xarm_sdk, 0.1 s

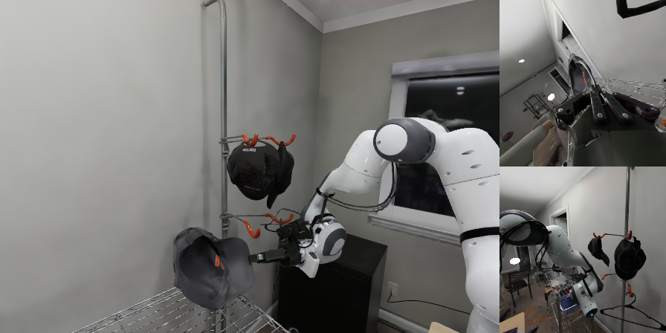R 544 159 138, 32 94 13, 79 -19 -58, 8. Camera 69 654 537, 70 -70 -16, -71 -71 2
arm.set_servo_cartesian([544.2, 158.6, 138.2, -77.5, -53.6, -28.8])
arm.set_gripper_position(73)

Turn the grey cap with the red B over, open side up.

arm.set_servo_cartesian([544.8, 159.9, 131.6, -83.5, -21.8, -20.9])
arm.set_gripper_position(5)
